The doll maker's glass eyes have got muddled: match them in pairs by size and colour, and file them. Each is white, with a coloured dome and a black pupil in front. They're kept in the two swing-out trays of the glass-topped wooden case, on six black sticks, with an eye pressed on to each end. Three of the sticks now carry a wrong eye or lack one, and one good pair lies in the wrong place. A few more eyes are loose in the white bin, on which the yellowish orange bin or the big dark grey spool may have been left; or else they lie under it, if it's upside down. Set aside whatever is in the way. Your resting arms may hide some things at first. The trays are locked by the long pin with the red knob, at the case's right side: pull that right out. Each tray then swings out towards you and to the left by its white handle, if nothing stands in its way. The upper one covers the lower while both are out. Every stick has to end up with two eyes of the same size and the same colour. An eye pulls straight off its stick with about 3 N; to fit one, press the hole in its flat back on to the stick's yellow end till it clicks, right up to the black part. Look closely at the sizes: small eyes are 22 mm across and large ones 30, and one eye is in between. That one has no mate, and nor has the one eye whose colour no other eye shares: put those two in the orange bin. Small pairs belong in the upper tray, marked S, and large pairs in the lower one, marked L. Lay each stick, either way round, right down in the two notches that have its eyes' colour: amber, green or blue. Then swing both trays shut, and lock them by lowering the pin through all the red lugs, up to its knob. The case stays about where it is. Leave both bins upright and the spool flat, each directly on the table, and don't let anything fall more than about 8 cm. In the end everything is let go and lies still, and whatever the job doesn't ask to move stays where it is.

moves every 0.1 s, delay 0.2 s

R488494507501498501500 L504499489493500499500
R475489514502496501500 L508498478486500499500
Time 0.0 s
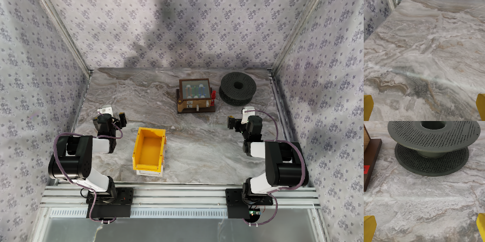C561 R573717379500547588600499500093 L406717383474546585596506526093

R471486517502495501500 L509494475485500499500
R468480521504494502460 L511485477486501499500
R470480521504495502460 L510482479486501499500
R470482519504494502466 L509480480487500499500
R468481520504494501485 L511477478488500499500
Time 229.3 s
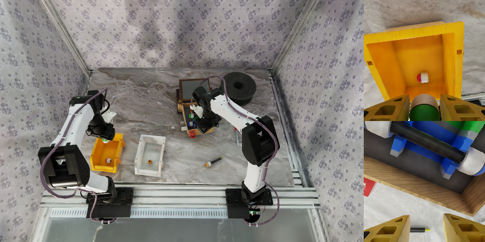C561 R528713356500600497586502551029 L411705344498600491598500481025

R504493487505532501500 L499515500502495500490
R503493486505532501500 L500506501502496500490
R503493487505532501500 L499496508505497500490
R504494487505533501500 L499493508505497500490
R505495487505533501500 L499493507505498500490
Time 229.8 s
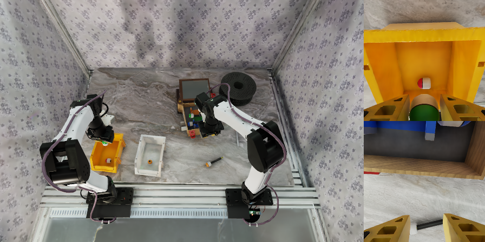C561 R530714350500600497598501518029 L410711343498599490599500487025

R505495487505532501500 L499493506504498500490
R505496487505532501500 L499493506504498500490
R504496487505532501500 L499493505504498500490
R505497487505532501500 L500493505504499500490
R505497487505532501500 L500494505503500500490
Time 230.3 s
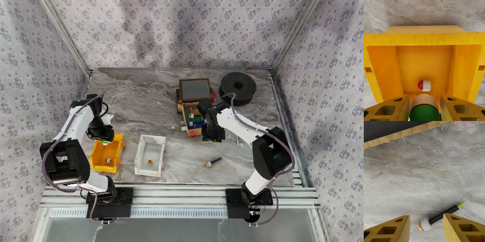C561 R532716343500600497599499483029 L410711344498600490599501488025

R505498487505532501500 L500494504
R505498487505532501500 L501496502
R505499487505533501500 L501498500
R505499487504533501500
R505500487504533501500
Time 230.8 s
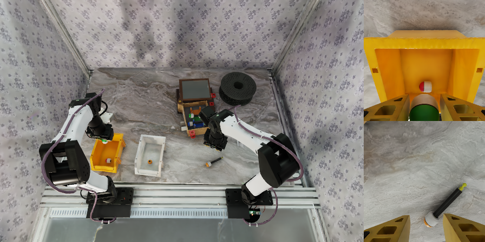C561 R534718336500600498587499451029 L410709345498600493599501489025

R505500487504532501500
R506501487504532501500
R506501487504532501500
R506503489505529501500
R505505491505526501500
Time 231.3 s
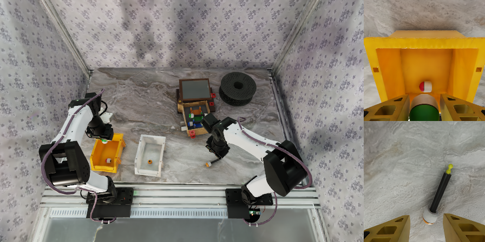C561 R536721330499600498565499424029 L410709345498600494599501489025

R503502496504519501500
R502502500504513500500
R501503502504508500500
R503505500503506499500
R504506498502504499500
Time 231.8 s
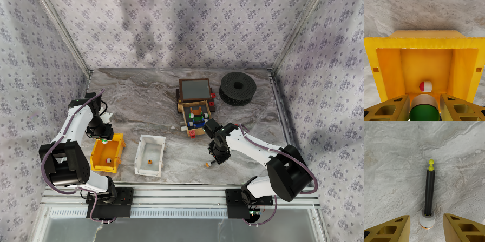C561 R537724327498600499549500413029 L410709345498600494599501489025

R503506499502503499500
R504507499502503498500
R503506499501503498500
R503504499501503498500
R503502499501503498500
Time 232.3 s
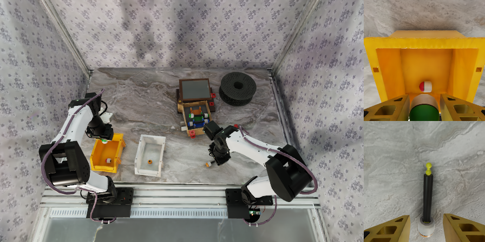C561 R538727326498600499548500412029 L410709345498600494599501489025

R503501499501503498500
R503500499501502498500
R503500499501502498500
R503500499501502498500
R504500499501502498500
R504500500
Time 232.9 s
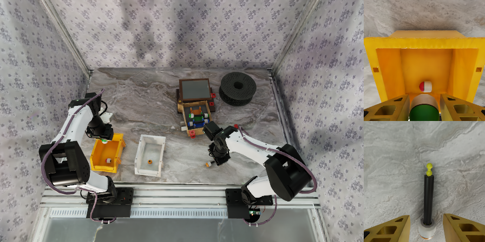C561 R537727326498600499547500412029 L410709345498600494599501489025

R503499501
R503499501
R502499501
R502499501
R501498501
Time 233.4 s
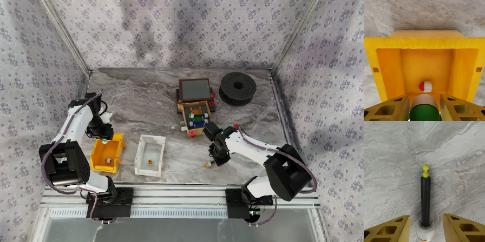C561 R538728326499600499546500411029 L410709345498600494599501489025

hold
hold
hold
hold
hold
